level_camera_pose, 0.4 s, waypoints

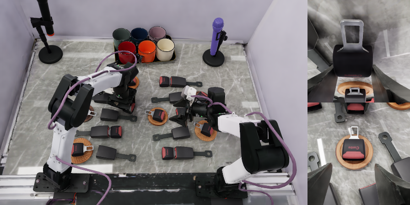R 141 872 454, -91 31 27, 28 0 96, 68. L -52 941 507, 0 100 -1, 29 1 96, 51. Camera 963, 5 87 49, 100 -6 0
R535718363409531527528500596068 L487735377500600499529501596051

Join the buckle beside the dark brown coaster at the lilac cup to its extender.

L488735377500600499529501596061
